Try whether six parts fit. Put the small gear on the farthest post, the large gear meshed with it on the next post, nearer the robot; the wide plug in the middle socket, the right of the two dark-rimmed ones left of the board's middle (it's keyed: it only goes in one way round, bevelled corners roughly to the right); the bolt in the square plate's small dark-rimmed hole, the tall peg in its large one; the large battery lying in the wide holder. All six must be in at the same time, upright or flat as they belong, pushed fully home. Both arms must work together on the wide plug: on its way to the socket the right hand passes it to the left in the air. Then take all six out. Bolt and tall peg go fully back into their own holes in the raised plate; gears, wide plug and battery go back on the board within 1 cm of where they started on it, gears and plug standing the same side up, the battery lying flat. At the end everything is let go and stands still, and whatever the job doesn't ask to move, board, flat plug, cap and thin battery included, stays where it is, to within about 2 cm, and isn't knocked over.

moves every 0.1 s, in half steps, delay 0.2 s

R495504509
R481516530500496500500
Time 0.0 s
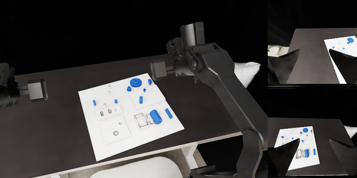C546 R531612385483567573597500522087 L409615355484569571597500522085

R463534559498494499500
R444556582497490501500
R427578595496488501500
R415598598496486501500
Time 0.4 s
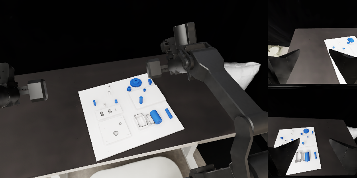C546 R526617393481568571597500526087 L409615355484569571597500522085

R407616593496486499500
R404630581496486499500
R407634567497486501500
R417628550497488501500
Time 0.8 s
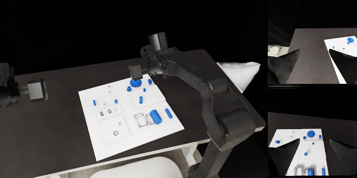C546 R509639411475570566594500535087 L409615355484569571597500522085

R429616533497490501500
R447590518498492499500
R470554509
R488520504
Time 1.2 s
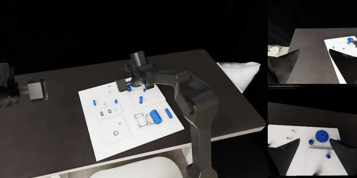C546 R493664419469572562590501543087 L409615355484569571597500522085

R497502503
R501498503
hold
hold
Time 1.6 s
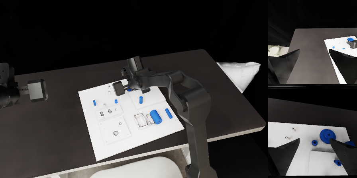C546 R491669420468572562590501544087 L409615355484569571597500522085

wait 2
R500498500500500500460
R500498500500500500460
R500500500500500500469
R499498502500500500491
R500500500500500500508
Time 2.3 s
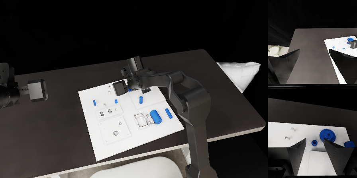C546 R491669420468572562590501544032 L409615355484569571597500522085

hold
hold
hold
hold
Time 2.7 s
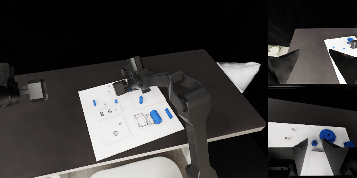C546 R491669420468572562590501544040 L409615355484569571597500522085

hold
R497506501
R497514501499498502500
R497512501
R498514499
R498514499
R500516500
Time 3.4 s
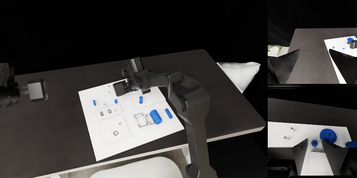C546 R491671421468572562590502544040 L409615355484569571597500522085

R500510500
R499508497500500500487
R499508497500500500487
R500506500500500500479
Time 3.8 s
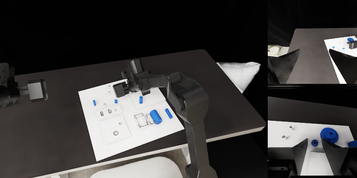C546 R490673421468572562590502544029 L409615355484569571597500522085

R500504500500500500485
R500502500500500500491
hold
hold
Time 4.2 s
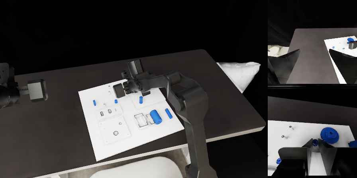C546 R490673421467571562590502544012 L409615355484569571597500522085

hold
R500496500500500500505
R500492500
R500486500
R501482498
R501478498
R500478500
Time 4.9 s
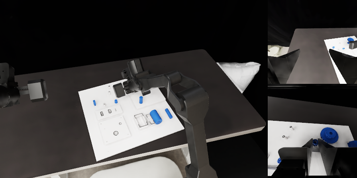C546 R490672420468572562590502544012 L409615355484569571597500522085

R500488500
R500496500
hold
hold
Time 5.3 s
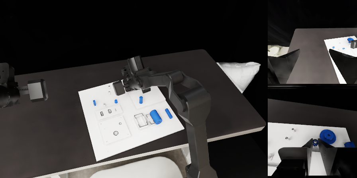C546 R490669420467572562590502544012 L409615355484569571597500522085

R484496503500498500500
R448490510500492500500
R404482515500486500500
R382480512500482500500
R390480506502482501500
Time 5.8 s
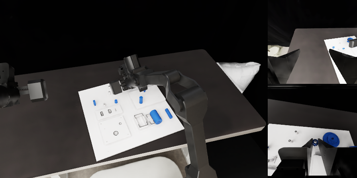C546 R484668422465572561588502548012 L409615355484569571597500522085

R425490502500488500500
R468496500
R494500500
hold
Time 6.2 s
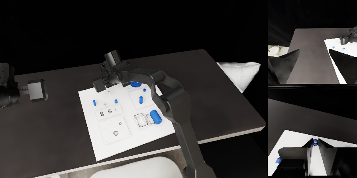C546 R465665423459572557583502556012 L409615355484569571597500522085

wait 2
R500506500
R500512500
R500516500
R500518500
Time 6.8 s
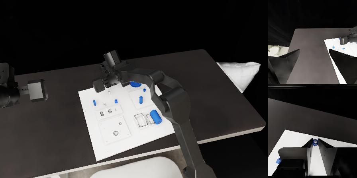C546 R465666423459572557583502556012 L409615355484569571597500522085

R500514500
R500510500
R500510500
R500510500
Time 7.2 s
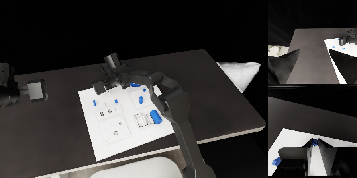C546 R465669423460572557583502556012 L409615355484569571597500522085

R500514500
R500516500
R500518500
R500516500
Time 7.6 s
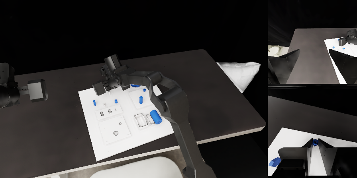C546 R465671423459572557583502556012 L409615355484569571597500522085

R500512500
R500508500
R500506500
R501506498
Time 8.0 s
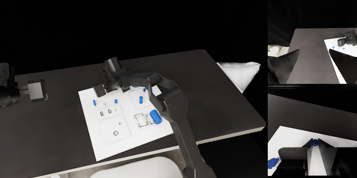C546 R465673423459572557583502556012 L409615355484569571597500522085

R501504498
R501504498500500500515
R500504500500500500515
R501504498498500499509
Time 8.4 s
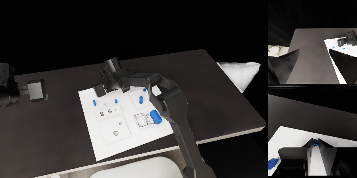C546 R465673423459571557583502556014 L409615355484569571597500522085

hold
hold
hold
hold
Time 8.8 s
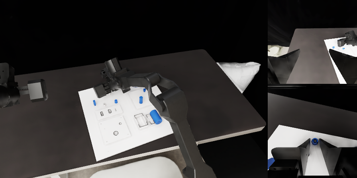C546 R465674423460572557583502556025 L409615355484569571597500522085

hold
R499488502500500500523
R500476500500500500523
R500480500500500500510
R502482501
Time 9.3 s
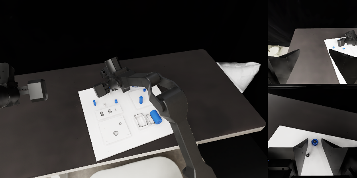C546 R465673423460572557583502556045 L409615355484569571597500522085

R503478499
R501482498
R498494499
hold
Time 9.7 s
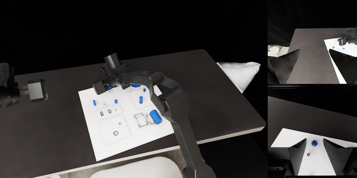C546 R465668423460572557583502556047 L409615355484569571597500522085

hold
hold
hold
hold
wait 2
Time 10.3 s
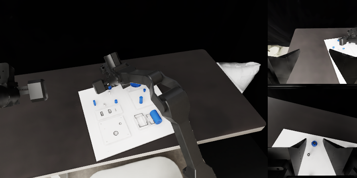C546 R465668423460572557583502556047 L409615355484569571597500522085

hold
R543502517500510500500
R637506550500528500500
R714510565500542500500
R691508547500536500500
R586502515500516500500
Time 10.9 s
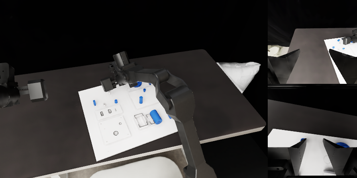C546 R482669429467572561589502546047 L409615355484569571597500522085

R513500500
R494498498
hold
hold
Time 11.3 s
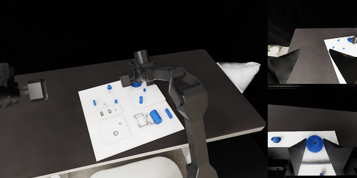C546 R499670432474572564594502535047 L409615355484569571597500522085

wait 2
R498506499
R496510499500498500500
R498510499
R500510500
R500512500
R500512500
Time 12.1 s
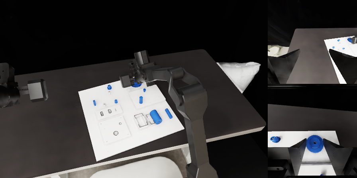C546 R499670433474572564593502536047 L409615355484569571597500522085

R498514499
R500508500
R500506500500500500496
R500508500
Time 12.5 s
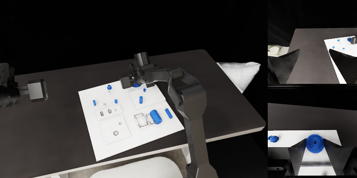C546 R499673433474572564593502536047 L409615355484569571597500522085

R500506500500500500477
R501504498500500500481
R501502498500500500491
R500502500500500500494
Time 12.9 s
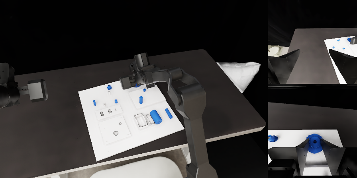C546 R499673433473572565593502536029 L409615355484569571597500522085

R501502498500500500494
R501502498500500500494
R500498500500500500504
R500492500500500500490
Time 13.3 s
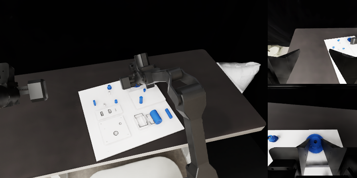C546 R499673433473571565593502536029 L409615355484569571597500522085

R500486500
R500480500500500500504
R499484502
R499490502
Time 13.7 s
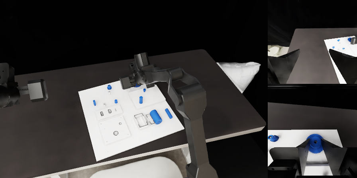C546 R499672432474572564593502536029 L409615355484569571597500522085

hold
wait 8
R456494481500490500500
R362474429500470500500
R292458380500454500500
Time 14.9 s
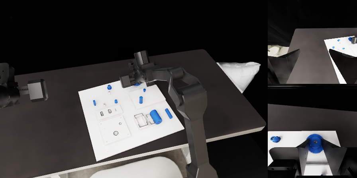C546 R498670432473572564593502536029 L409615355484569571597500522085

R324462384500460500500
R420480443500482500500
R489496490
R505500504
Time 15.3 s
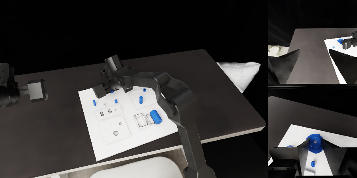C546 R466664413457572555581502559029 L409615355484569571597500522085

hold
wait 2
R500508500
R499520502
R497526501
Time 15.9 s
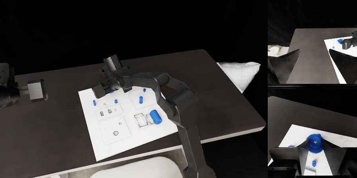C546 R466664413458572555581502559029 L409615355484569571597500522085

R500516500
hold
hold
hold
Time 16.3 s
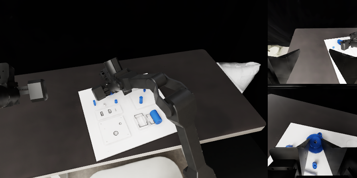C546 R466667413458572555581502559029 L409615355484569571597500522085

hold
R500504500
R500510500
R502512501
R500510500
R500510500
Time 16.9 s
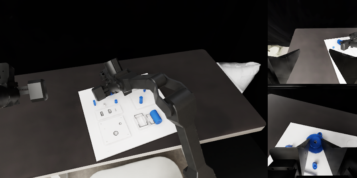C546 R466668413458572556581502559029 L409615355484569571597500522085

R500510500
R500514500
R500518500
R503520499
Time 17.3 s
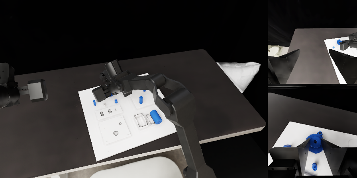C546 R466670413458572556581502559029 L409615355484569571597500522085

R500518500
R500514500
R500510500
R500506500
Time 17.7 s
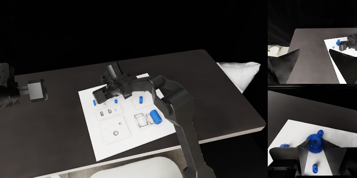C546 R466673413458572556581502559029 L409615355484569571597500522085

R501504498
R503504499500500500514
R502504501500500500514
R501504498499500497509
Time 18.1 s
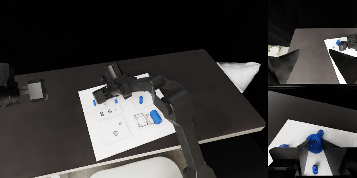C546 R466673414458571556581502558033 L409615355484569571597500522085

hold
hold
hold
hold
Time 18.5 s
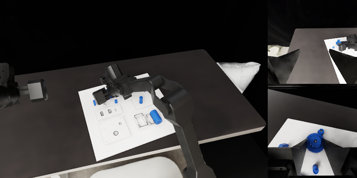C546 R466674413458572555581502559042 L409615355484569571597500522085

hold
R500488500
R502476501
R500472500
R500472500
R500476500
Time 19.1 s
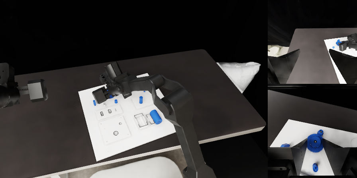C546 R466671413458572555581502559042 L409615355484569571597500522085

R500474500
R500482500
R500492500
hold
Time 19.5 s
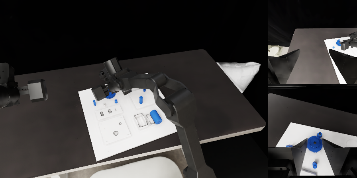C546 R466667413458572555581502559042 L409615355484569571597500522085

hold
R523500514501502503500
R580504544503506503500
R650508573503510503500
R701508580506514502500
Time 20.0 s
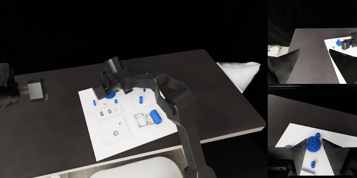C546 R469666415458572556582502558042 L409615355484569571597500522085

R712506565508514503500
R689506542508512501500
R623502519506508502500
R547498504
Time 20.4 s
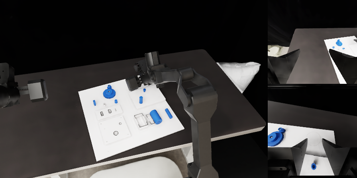C546 R508668429463568563587502549042 L409615355484569571597500522085

R506498500
hold
hold
hold
